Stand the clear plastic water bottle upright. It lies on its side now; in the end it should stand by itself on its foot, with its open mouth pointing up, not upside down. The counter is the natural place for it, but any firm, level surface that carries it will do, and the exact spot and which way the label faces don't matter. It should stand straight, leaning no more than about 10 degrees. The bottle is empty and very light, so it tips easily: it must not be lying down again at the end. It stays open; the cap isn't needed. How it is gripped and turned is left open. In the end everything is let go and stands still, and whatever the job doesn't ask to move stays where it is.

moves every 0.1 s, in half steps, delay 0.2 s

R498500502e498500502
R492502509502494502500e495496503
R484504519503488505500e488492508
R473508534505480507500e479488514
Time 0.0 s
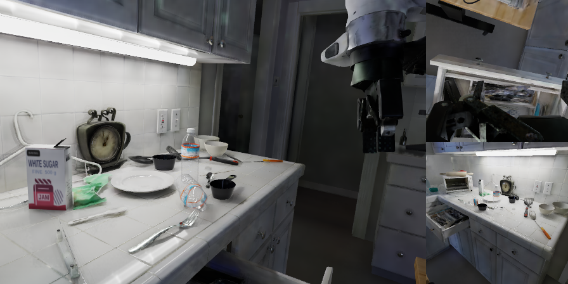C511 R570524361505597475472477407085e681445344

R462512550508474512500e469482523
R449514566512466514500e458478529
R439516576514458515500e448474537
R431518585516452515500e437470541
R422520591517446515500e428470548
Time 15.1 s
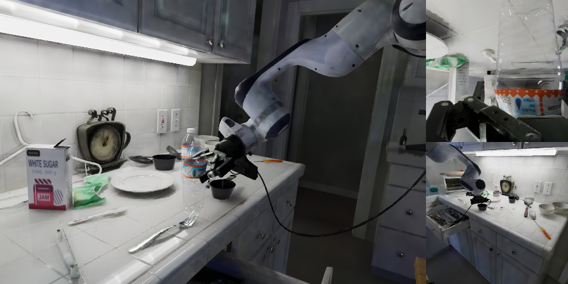C511 R487562435426547453554500416085e608460401

R545470523
R564446528
R579424533
R585402524
R585390514
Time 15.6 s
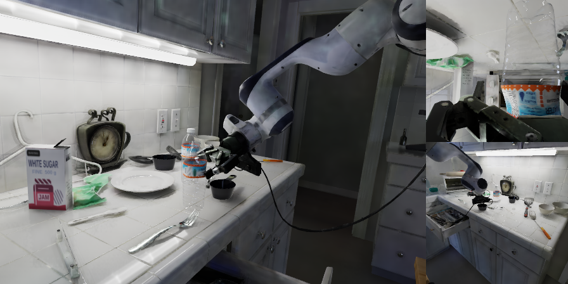C511 R494557443426548453554502416085e611458401

R566414494
R548444480494502497500
R534472472494502497500
R526488470492500497500
R523494474492500497500
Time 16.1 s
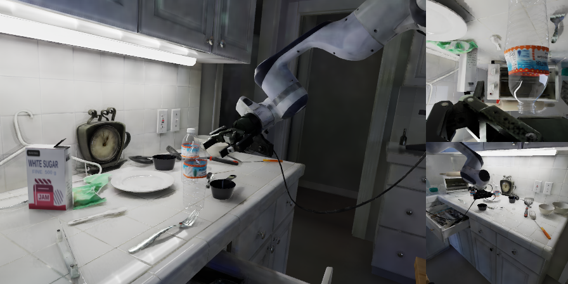C511 R501545447425547454554504416085e616453398

R520492477494500497500
R517488483
R514486490
R509488496
R506494499
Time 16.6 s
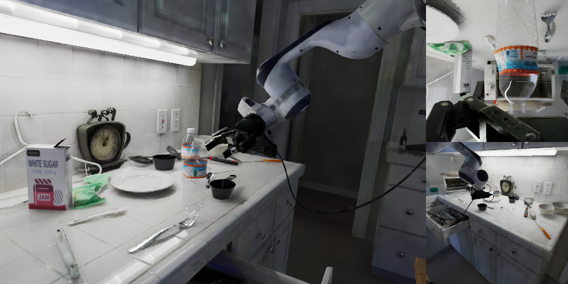C511 R503545444426547453554501416085e617452396

hold
R498504502
R496504501
R494504501
R494502501
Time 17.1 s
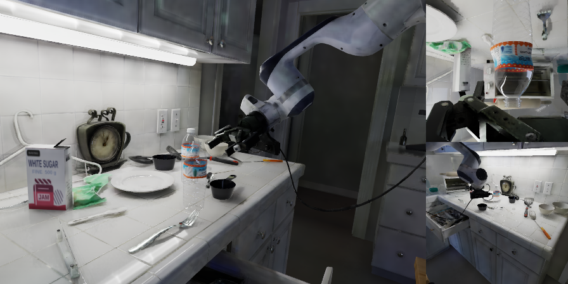C511 R504544443426548453554500416085e618451395

R493502503
R495504503
R495504505
R497504506
R497504506
R495504505
R495502505
R495500505
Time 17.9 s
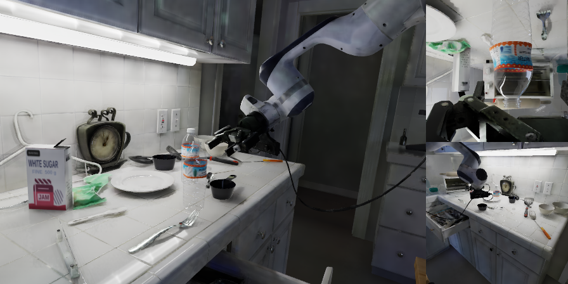C511 R504544443426547453554500416085e618451395

R495500505
R497498504
hold
hold
hold
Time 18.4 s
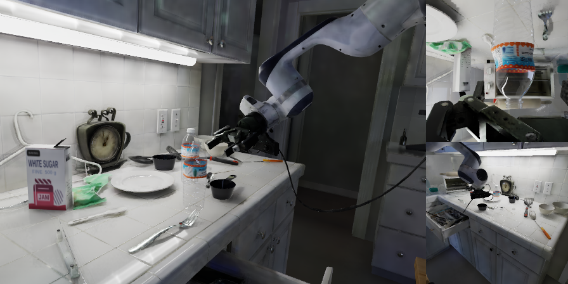C511 R503544444426547453554501416085e618451396

hold
hold
hold
hold
hold
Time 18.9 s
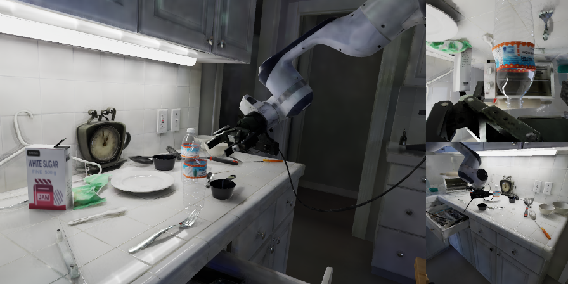C511 R503544444426547453554501416085e618451396

done
